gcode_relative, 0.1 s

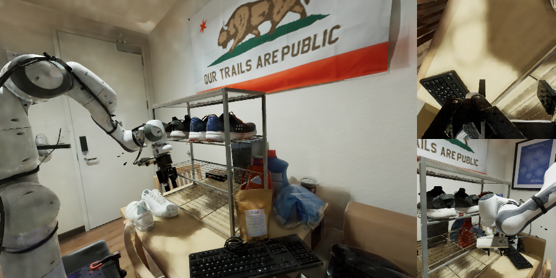R 471 58 202, 0 -34 -94, 85 49 -18, 64. Camera 86 -651 527, 67 73 -12, 73 -68 -7

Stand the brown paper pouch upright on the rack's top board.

G91 G1 X0.0 Y-14.6 Z1.5 A0.8 B0.2 C0.5 S65.2
